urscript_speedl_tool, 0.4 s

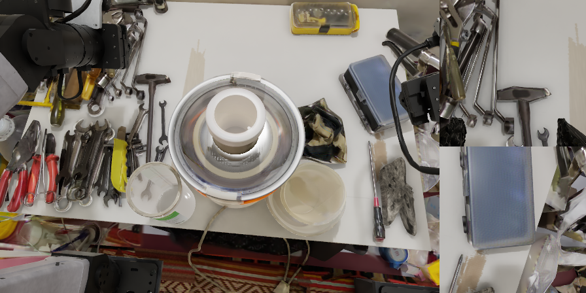R 331 417 235, 11 88 47, 95 -24 22, 89. L -214 414 340, 6 78 62, 100 0 -9, 56. Camera 600, -4 94 33, 100 4 0

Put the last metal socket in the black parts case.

halt
